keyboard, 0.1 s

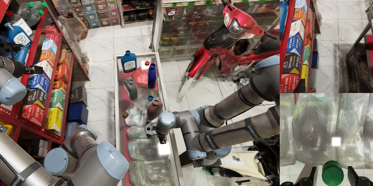R 107 1009 244, 0 100 0, -9 0 100, 54. L -511 602 437, -8 87 48, 99 3 11, 87. Camera 1025, -2 88 48, 100 2 0

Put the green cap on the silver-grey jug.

R> x40
